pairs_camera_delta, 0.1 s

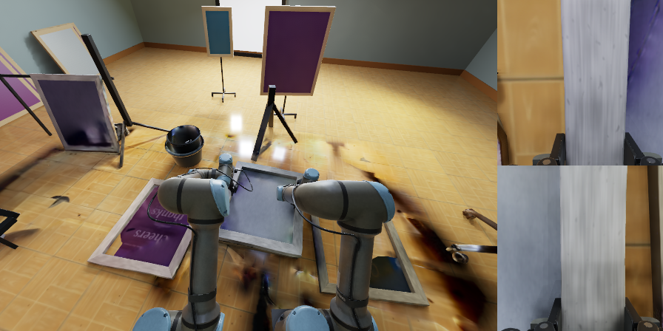R 314 263 1219, -2 70 71, 98 16 -13, 51. L -134 181 1281, -1 70 72, 97 17 -15, 51. Camera 1145, 2 -70 -71

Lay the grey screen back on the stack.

R: position x=-1 y=+3 z=+3 rotation rx=-0.1 ry=-0.1 rz=+0.1 grip=-40 | L: position x=-1 y=+6 z=+3 rotation rx=-0.4 ry=-0.1 rz=+0.1 grip=-41
